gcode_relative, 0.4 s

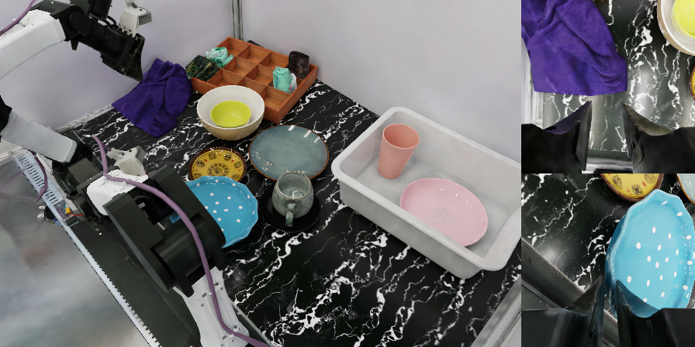R 105 46 86, 73 22 -65, 63 -57 52, 10. L 257 387 201, 66 7 -75, 10 -99 0, 30. Camera -109 -472 823, 45 48 -76, 73 -68 0

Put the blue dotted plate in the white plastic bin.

T1 G91 G1 X2.8 Y0.6 Z8.9 A0.6 B-1.2 C-0.3 S0.0
T2 G91 G1 X0.0 Y0.0 Z0.0 A0.0 B0.0 C0.0 S29.9
